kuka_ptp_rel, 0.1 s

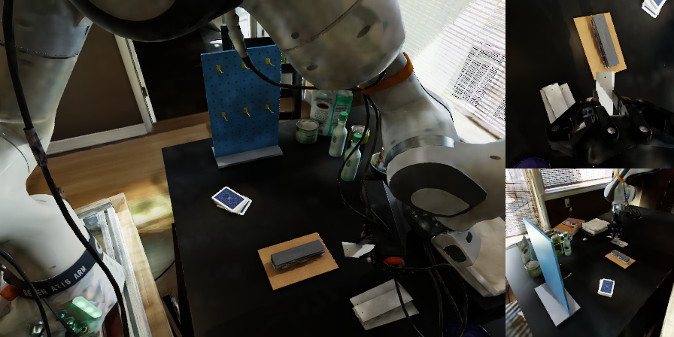R joints -23 40 -6 -100 21 120 -12, 531 -221 93, -16 37 -92, 50 83 25, 31. Camera 160 -400 626, 37 66 -65, 86 -51 -2

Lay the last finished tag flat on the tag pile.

PTP_REL {A1 0.07, A2 -0.21, A3 -0.33, A4 -0.94, A5 -0.60, A6 2.07, A7 -1.28}
GRIP(21.1)
